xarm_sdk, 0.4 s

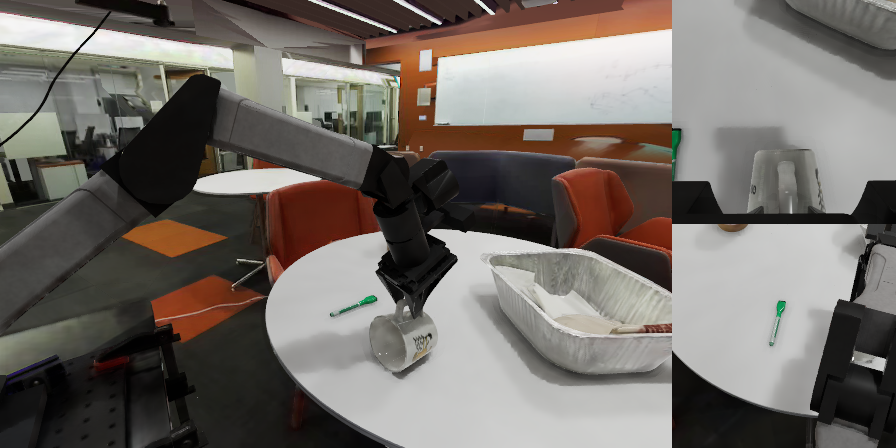R 561 -52 109, 47 9 -88, -1 -99 -10, 38. Camera 204 -413 419, 50 81 -31, 84 -53 -3
arm.set_servo_cartesian([560.6, -51.5, 108.5, -173.2, -27.9, -3.5])
arm.set_gripper_position(436)

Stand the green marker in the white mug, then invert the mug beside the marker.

arm.set_servo_cartesian([576.4, -52.8, 105.3, -172.3, -28.8, -1.8])
arm.set_gripper_position(483)
